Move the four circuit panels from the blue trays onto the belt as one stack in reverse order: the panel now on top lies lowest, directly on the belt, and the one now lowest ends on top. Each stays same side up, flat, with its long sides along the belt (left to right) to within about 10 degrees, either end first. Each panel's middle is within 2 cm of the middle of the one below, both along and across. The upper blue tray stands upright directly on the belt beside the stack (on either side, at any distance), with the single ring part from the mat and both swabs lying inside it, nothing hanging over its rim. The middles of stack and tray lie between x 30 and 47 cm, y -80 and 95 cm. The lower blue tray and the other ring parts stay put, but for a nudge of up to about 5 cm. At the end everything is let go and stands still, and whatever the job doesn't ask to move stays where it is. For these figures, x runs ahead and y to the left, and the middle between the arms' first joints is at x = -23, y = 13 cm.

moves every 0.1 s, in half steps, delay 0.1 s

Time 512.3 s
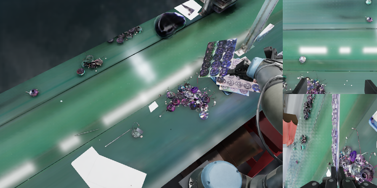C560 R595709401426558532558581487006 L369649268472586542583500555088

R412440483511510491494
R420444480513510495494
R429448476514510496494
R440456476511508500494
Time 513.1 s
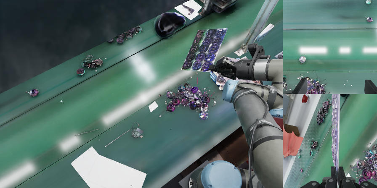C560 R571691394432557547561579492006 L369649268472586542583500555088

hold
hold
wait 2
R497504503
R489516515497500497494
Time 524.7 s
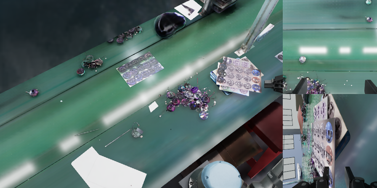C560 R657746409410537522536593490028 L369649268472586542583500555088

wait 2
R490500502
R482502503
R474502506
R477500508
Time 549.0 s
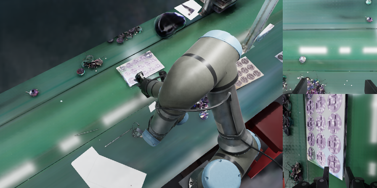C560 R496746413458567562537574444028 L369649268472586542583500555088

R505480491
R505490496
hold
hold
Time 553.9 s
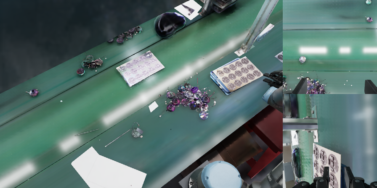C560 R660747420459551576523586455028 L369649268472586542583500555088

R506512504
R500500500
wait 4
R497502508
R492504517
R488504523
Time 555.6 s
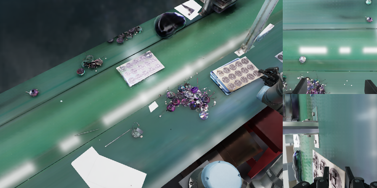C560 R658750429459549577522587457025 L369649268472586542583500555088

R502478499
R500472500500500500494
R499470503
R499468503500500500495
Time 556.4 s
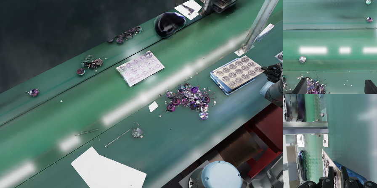C560 R658742429459549577522587457014 L369649268472586542583500555088

R495470509500500500488
R494472511500500500489
R495472513500500500492
R498468510500500500492
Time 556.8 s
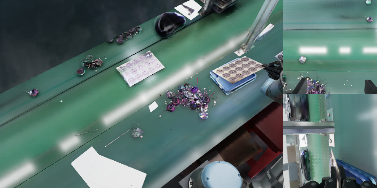C560 R656736431459548577522587457007 L369649268472586542583500555088

R500466504500498500493
R501470502
R501482502
R500492500
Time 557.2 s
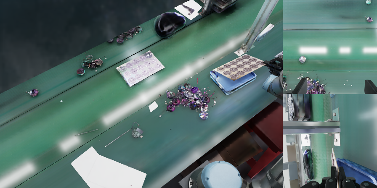C560 R656731432458549577523587457007 L369649268472586542583500555088

hold
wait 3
R482498508
R434500524497498503493
R368500543495496504493
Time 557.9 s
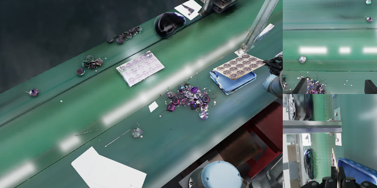C560 R654730433458548577523587457007 L369649268472586542583500555088

R313496551494494507493
R283492546494494507493
R274486530495496509493
R291482514496496510493
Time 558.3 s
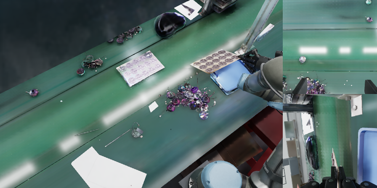C560 R620730441454549574520587455007 L369649268472586542583500555088

R331482500498496510493
R392488496499498507493
R453494496
R489498500
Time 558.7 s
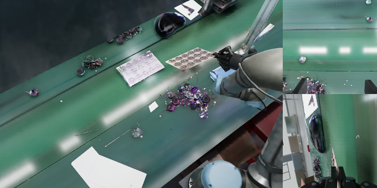C560 R592727441450548572517587454007 L369649268472586542583500555088

hold
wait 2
R485504506
R447510518498498496493
R393518530497496493493
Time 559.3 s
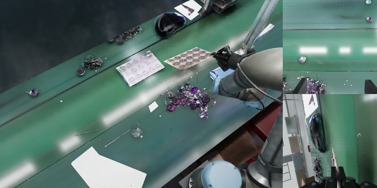C560 R590727442450548572517587454007 L369649268472586542583500555088

R344526536497494488493
R312524532499494487493
R296520521502496488493
R299514507503498492493
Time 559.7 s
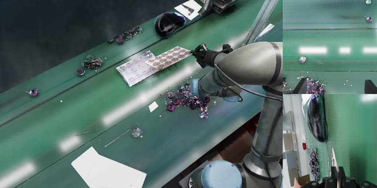C560 R561730448451552570524585454007 L369649268472586542583500555088

R318508495504498494493
R356504487505498496493
R408504487
R460502493
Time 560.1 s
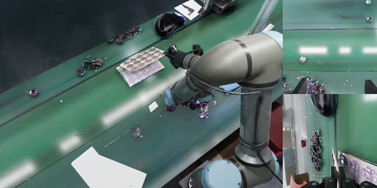C560 R530731447452552571528586457007 L369649268472586542583500555088

R492504497
hold
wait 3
R500512500
R498522501
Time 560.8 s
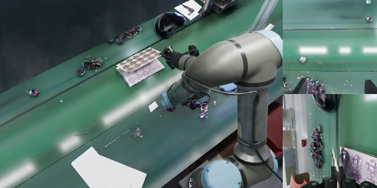C560 R527731447452552571528586457007 L369649268472586542583500555088

R498528501
R499526503
R502528499493500494521
R503532497487500490521
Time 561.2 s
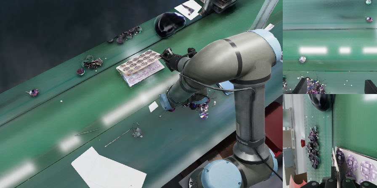C560 R527736447452552571528586457007 L369649268472586542583500555088

R504532494484500487521
R504530494485498491510
R504528494488498492500
R504528494489500494500
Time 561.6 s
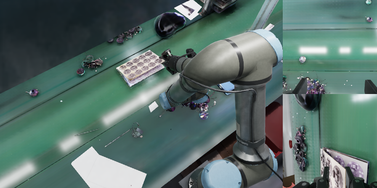C560 R528743445456562565534578448028 L369649268472586542583500555088

R509522490491500495500
R512516486493500494500
R509508490
R508502488
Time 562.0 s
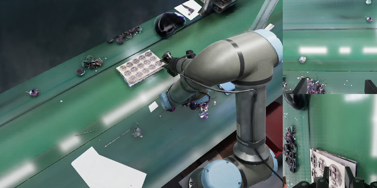C560 R529747444458567562537575444028 L369649268472586542583500555088

R509498485
R512498482
R511496485
R510494487
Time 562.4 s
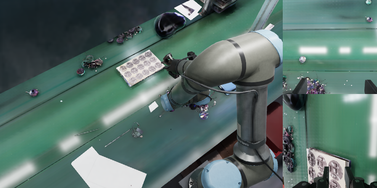C560 R531747441459567561537574444028 L369649268472586542583500555088

R508494488
R509494490
R507496491
R507484491
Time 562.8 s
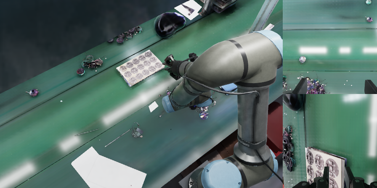C560 R533747439459567561537574444028 L369649268472586542583500555088

R506474489
R508468488
R506478493
R503488497
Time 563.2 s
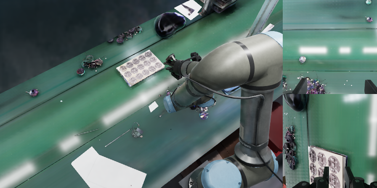C560 R534743437459567561537574444028 L369649268472586542583500555088

hold
hold
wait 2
R515498500497500499500
R553492502492504497500
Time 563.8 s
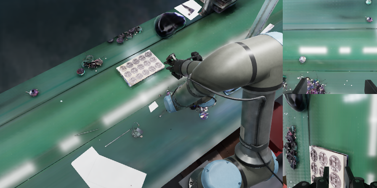C560 R534742436459567561537574444028 L369649268472586542583500555088

R601482497485508495500
R634470489479510496500
R641464475477510497500
R624464469480508498500
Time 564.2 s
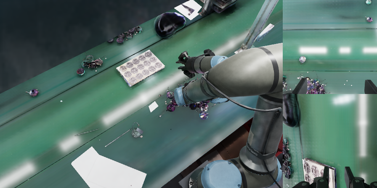C560 R553739434463575555536566435028 L369649268472586542583500555088

R582474474487506499500
R538486488494502500500
R508496499
hold
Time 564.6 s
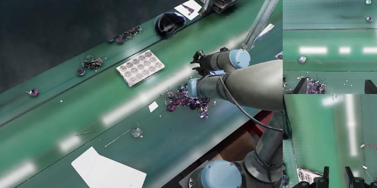C560 R567735430465579550535560428028 L369649268472586542583500555088

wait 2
R510502502499500498500
R541508504495502493500
R586518503489502485500
R627524498484504478500
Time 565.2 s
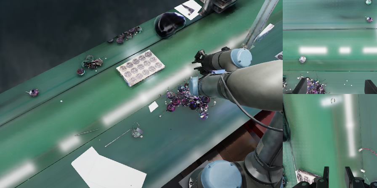C560 R569735431466580549535559428028 L369649268472586542583500555088

R655524487478502474500
R672522471474502474500
R680516454470500476500
R673512438470498480500
